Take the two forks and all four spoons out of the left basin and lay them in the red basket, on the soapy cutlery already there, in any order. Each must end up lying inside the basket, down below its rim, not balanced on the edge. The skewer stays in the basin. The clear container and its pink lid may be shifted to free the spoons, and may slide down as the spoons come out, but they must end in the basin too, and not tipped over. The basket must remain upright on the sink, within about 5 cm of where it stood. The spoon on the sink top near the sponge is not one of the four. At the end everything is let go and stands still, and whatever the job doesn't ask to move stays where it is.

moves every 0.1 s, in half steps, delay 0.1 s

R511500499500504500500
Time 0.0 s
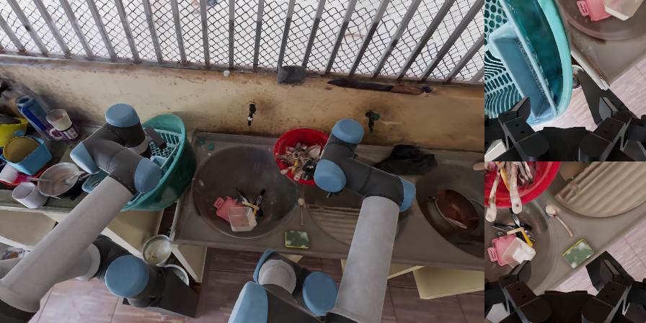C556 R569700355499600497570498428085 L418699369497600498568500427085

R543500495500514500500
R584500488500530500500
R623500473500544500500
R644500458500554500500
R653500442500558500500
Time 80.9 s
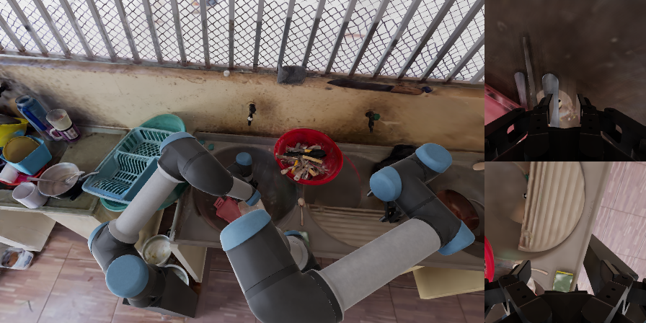C556 R615700335497600498514498401085 L512825408510597480591500543030

L486502492
L484500491
L482500491
L483500493
L483502493
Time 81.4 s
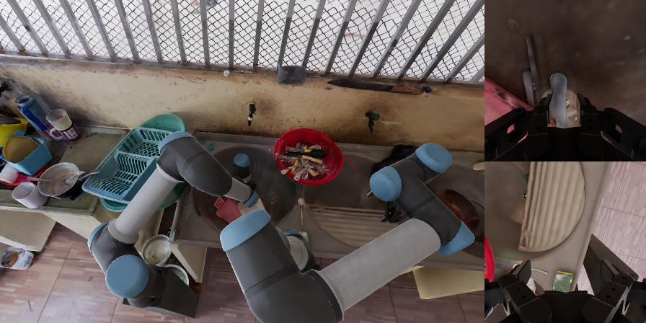C556 R615700335497600498514498401085 L510825407510597480591499542030

L487506494
L491508495
L493514494
L495518495
L495520495
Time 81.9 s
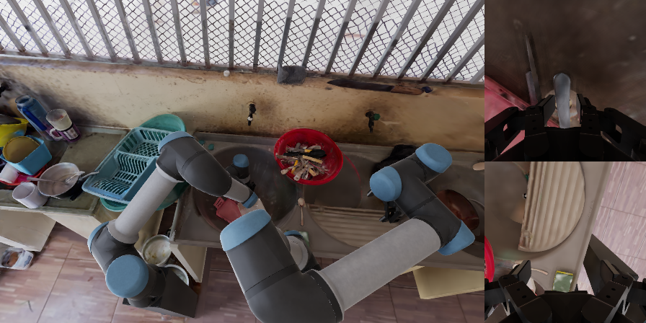C556 R615700335497600498514498401085 L509826406510597480591499542030

L495518495
L495514495
L497512495
L497508495
L497506497
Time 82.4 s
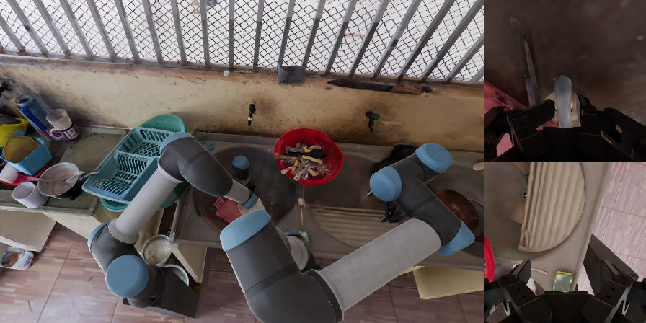C556 R615700335497600498514498401085 L509828406510597480591499542030

L497504497499502502470
L497504497499502502470
L499504498500500500471
L500502500500500500486
hold
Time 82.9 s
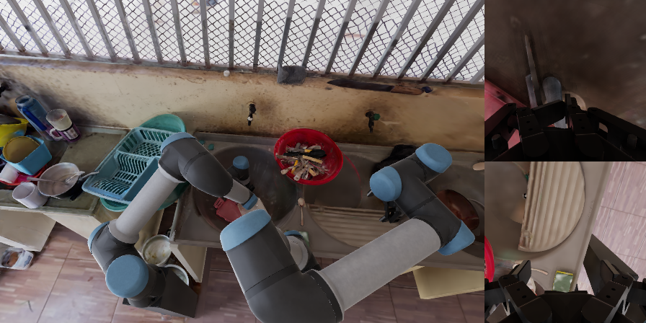C556 R615700335497600498514498401085 L509829405510597480591500542000

hold
hold
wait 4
L499498504502498501500
L497498510504496501500
L495494519509490505500
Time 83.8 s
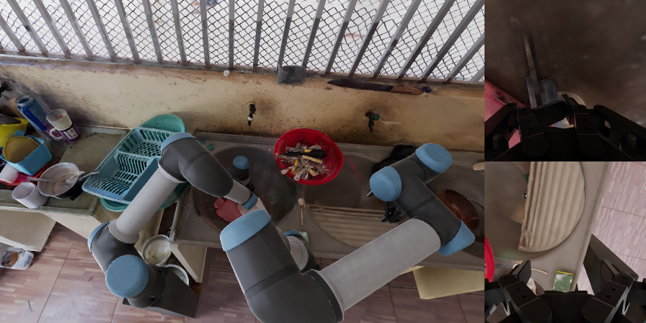C556 R615700335497600498514498401085 L509829406509598481590500543000

L495490526513488506500
L494488529515486506500
L496486530515486504500
L496484530515486504500
L498482531516486502500
